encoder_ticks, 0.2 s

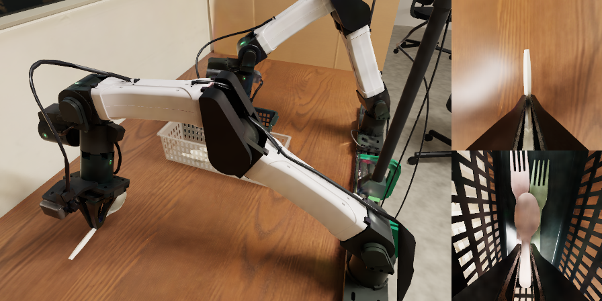R joints 24 118 84 -47 3 21, 387 -97 36, 15 1 -99, 2 -100 0, 16. L joints 4 148 144 -83 -22 -84, 495 365 81, -1 39 -92, 100 0 -1, 8. Camera 120 633 540, 30 -74 -60, -93 -37 0
2316,3393,3004,1512,2085,2288,16,2097,3734,3686,1102,1792,1091,8

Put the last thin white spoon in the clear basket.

2316,3383,3020,1491,2085,2288,26,2041,3636,3526,1146,1805,1074,0
